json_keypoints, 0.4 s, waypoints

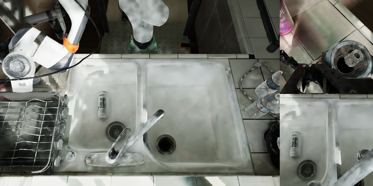R 322 -518 110, -39 -50 -77, -81 59 3, 66. Camera 736 23 839, -41 -2 -91, -5 100 0
{"arm": {"points": [369.5, -457.7, 202.3, 357.0, -543.4, 108.8, 287.4, -493.1, 111.4]}}

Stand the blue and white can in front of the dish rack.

{"arm": {"points": [372.3, -467.8, 183.3, 360.3, -555.1, 91.4, 292.4, -504.0, 91.1]}}
